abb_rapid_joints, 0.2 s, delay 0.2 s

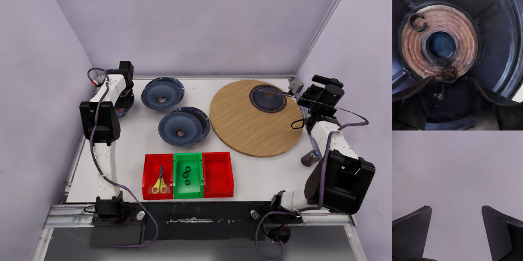R joints -22 84 56 15 1 -88, 425 -514 272, 90 -38 -23, 20 -12 97, 70. L joints 0 138 122 -57 -34 -74, 528 375 71, 23 57 -79, 97 -23 12, 46. Camera -112 10 856, 51 -1 -86, -1 -100 0
T_ROB_R: MoveAbsJ [-21.5,83.8,55.7,14.7,1.4,-87.8], vmax, fine, tool0;
T_ROB_R: g_MoveTo 69.8;
T_ROB_L: MoveAbsJ [0.1,138.5,122.0,-57.3,-34.2,-73.8], vmax, fine, tool0;
T_ROB_L: g_MoveTo 45.7;

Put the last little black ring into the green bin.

T_ROB_R: g_MoveTo 70.4;
T_ROB_L: MoveAbsJ [1.1,138.7,120.0,-55.3,-32.8,-72.5], vmax, fine, tool0;
T_ROB_L: g_MoveTo 44.8;
